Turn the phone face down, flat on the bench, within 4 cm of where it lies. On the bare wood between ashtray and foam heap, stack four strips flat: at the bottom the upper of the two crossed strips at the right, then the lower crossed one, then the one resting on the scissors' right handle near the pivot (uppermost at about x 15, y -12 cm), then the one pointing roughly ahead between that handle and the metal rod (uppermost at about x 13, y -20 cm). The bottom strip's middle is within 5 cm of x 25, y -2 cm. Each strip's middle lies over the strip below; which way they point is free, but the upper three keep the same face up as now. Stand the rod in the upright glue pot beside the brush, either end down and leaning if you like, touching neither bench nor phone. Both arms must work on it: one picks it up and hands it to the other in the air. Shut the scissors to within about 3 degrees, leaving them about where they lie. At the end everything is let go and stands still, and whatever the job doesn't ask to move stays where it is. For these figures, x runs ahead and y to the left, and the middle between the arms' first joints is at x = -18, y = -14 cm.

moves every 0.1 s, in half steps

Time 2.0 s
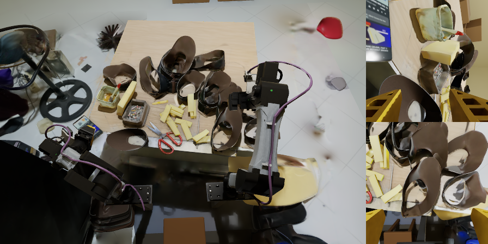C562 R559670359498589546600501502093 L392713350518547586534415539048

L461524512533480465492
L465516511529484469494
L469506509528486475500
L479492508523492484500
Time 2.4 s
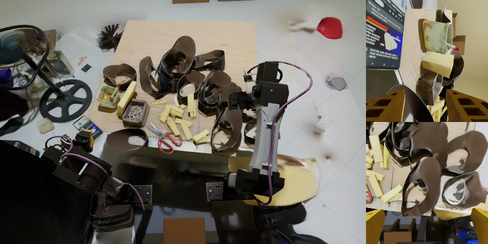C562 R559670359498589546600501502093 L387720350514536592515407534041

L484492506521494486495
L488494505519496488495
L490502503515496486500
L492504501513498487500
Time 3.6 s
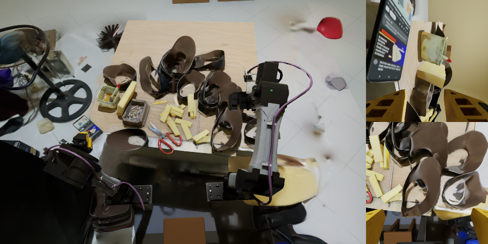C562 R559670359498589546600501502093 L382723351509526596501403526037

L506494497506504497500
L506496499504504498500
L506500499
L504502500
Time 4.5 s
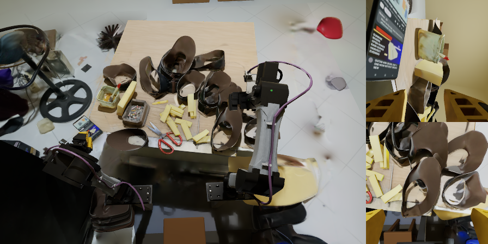C562 R559670359498589546600501502093 L383722351511523597501403523037

L515558492510500499500
L513554493510498499500
L510548495515498505504
L498532500520500516500
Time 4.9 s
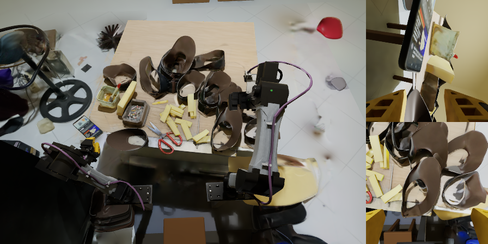C562 R559670359498589546600501502093 L387734349513522597492403523038

L496522500518500518500
L496514502514500517500
L488500505512500521500
L487500509510500517500
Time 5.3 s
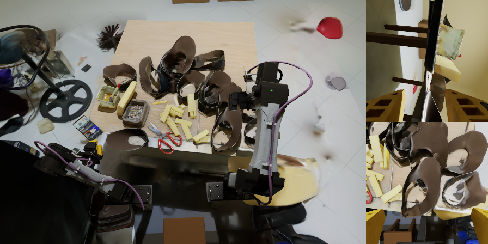C562 R559670359498589546600501502093 L388741349512517598494402517040

L487500515505500512500
L483490530505500512500
L478486540505498512500
L478488546503498510500
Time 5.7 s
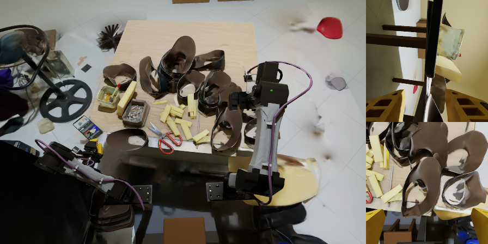C562 R559670359498589546600501502093 L388741351513515598497401515040

L478492544501494508500
L476490539501492508500
L475494529501492506500
L476496524501492506500
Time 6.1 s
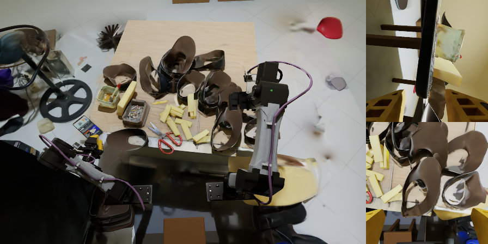C562 R559670359498589546600501502093 L388741355514515598497401515040

L476496524501492506500
L479494528501492506500
L479494530501494506500
L479494530501494506500
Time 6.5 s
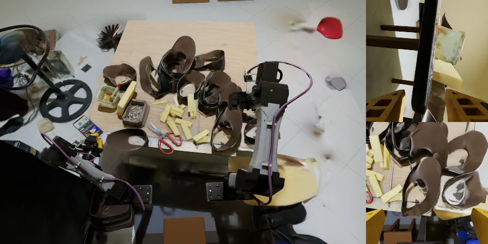C562 R559670359498589546600501502093 L387741358514515598497401516040

L478496522501492506500
L481496516501492506500
L483498514501492506500
L483496512501494506500
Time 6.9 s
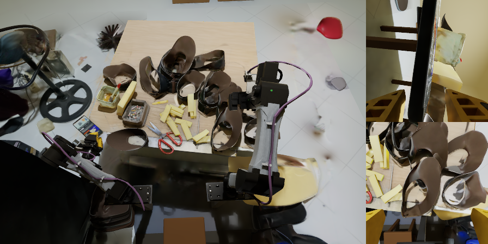C562 R559670359498589546600501502093 L386741359513515598497401516040

L485496512501494506500
L485496512501494506500
L487496511503496506500
L489496507503496506500
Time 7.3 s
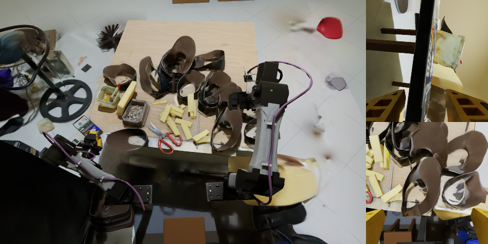C562 R559670359498589546600501502093 L385740360512515598498401516040

L492498503
hold
hold
hold
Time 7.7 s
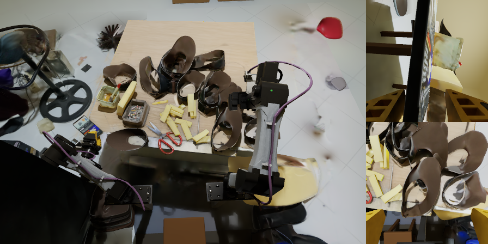C562 R559670359498589546600501502093 L384740360510515598500401515040

hold
hold
L502496500500500498482
L502494500500500498482
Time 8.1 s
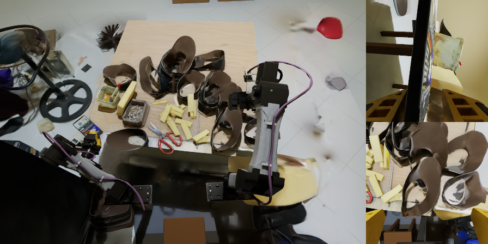C562 R559670359498589546600501501093 L384740360510515598499401515028

L502490500500500500481
L502488500500500500490
L502484500500502500489
L502480500500502500494
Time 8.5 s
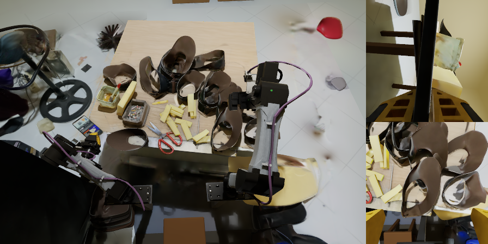C562 R559670359498589546600501501093 L384740361510515598499401515011

L502472500500502500489
L502470500498500498490
L504460498496500496492
L506446497498500496492
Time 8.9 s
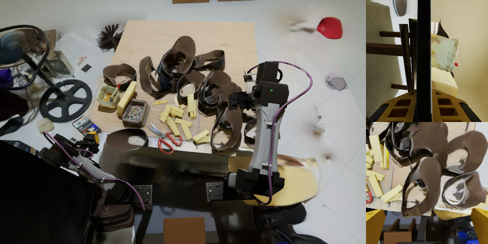C562 R559670359498589546600501501093 L383736361510515598498401515009

L480440500498492504492
L450442505501484512492
L448458505499484510492
L431458509499480514492
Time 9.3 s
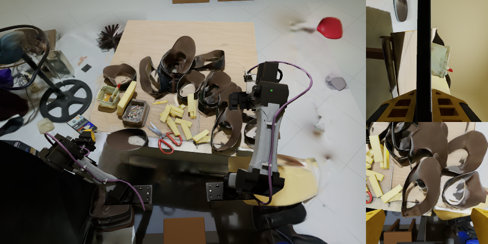C562 R559670359498589546600501501093 L379732362504517598498402517009

L419448512502476518492
L425444509504478522492
L416438508504476524492
L410434507504474524492
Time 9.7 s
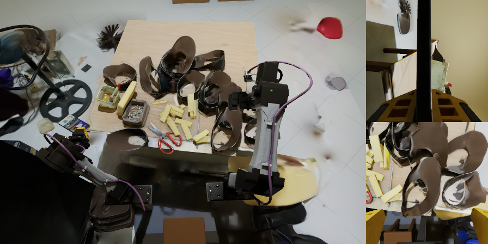C562 R559670359498589546600501501093 L370730364493519598500402519009

L420436506504478524492
L442440502498492566492
L468448499491506609492
L480452500484518648492
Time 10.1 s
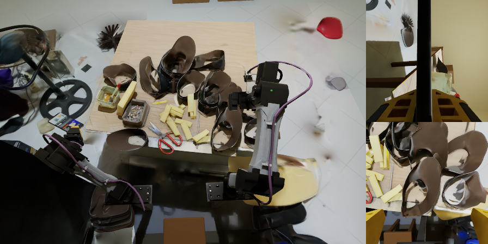C562 R559670359498589546600501501093 L363728364486520597514403522009

L482450500481524671492
L484448502480526681492
L484446502480528685492
L484446502478528689492
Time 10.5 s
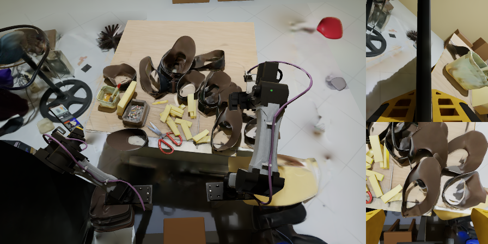C562 R559670359498589546600501501093 L363729364485521597582448524009

L484446502478528689492
L486446501478528691492
L486444501478530689492
L488444501478530689492
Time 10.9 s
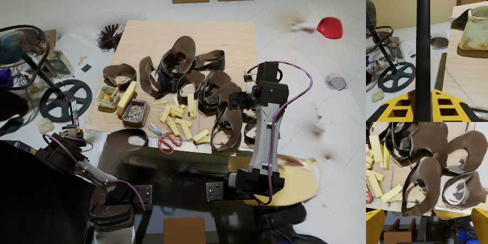C562 R559670359498589546600501501093 L362729364484521597596526510009

L488444503478530689492
L488446503478530687492
L488448503478530687492
L488472503486522646492
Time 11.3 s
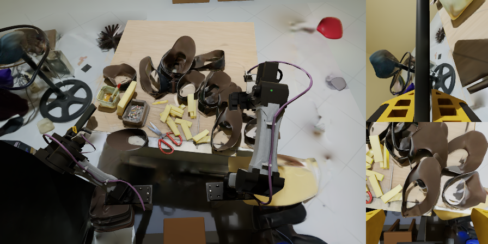C562 R559670359498589546600501501093 L362728364484520597547587489009

L488492505492516605492
L488496505499510568492
L490510505500506546492
L488504505504504536492
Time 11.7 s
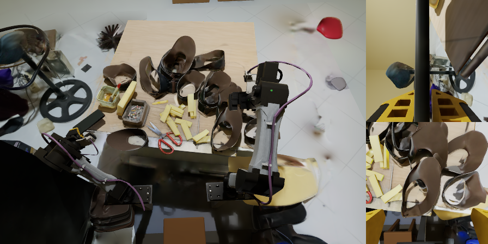C562 R559670359498589546600501501093 L362732364484520597520597483009

L487500507505504532492
L486498505505502528492
L486490505506502523492
L488488505506502520492
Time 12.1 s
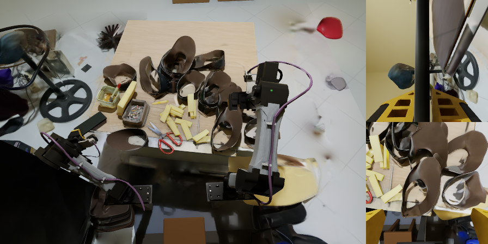C562 R559670359498589546600501501093 L362737364483519597511598482009

L490488505506502516492
L490490505505502514492
L492494505505502512492
L492494503505502512492
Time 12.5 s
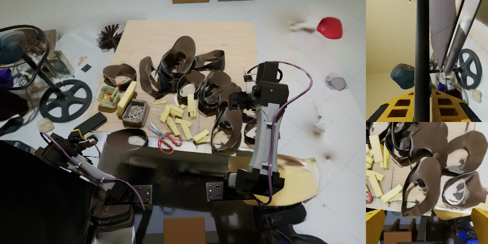C562 R559670359498589546600501501093 L361737365483517597508598484009

L494494503505502508492
L496494500503502506492
L496494500
L498494500
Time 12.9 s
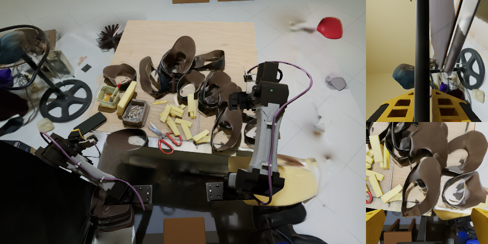C562 R559670359498589546600501501093 L361737365483516597506599485009

L498494500
L498494500
L498496500
L500496500
hold
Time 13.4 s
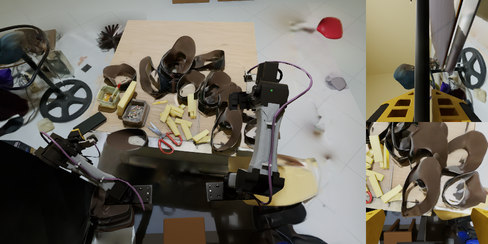C562 R559670359498589546600501501093 L360737365483516597504599485009

hold
hold
hold
hold
hold
